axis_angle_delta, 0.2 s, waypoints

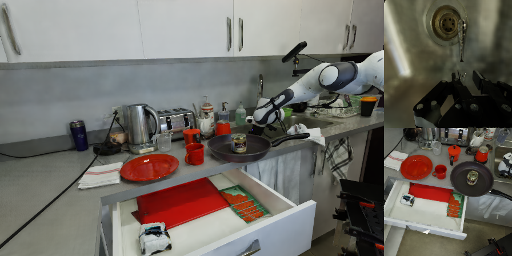R 635 -493 97, 26 -6 -96, -73 64 -24, 34. Camera 355 708 568, 51 -82 -26, -86 -51 -7

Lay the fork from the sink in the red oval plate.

position: -0.3 -0.5 -0.7; rotation: 0.62 0.58 -0.52 0.2; gripper: 3.3
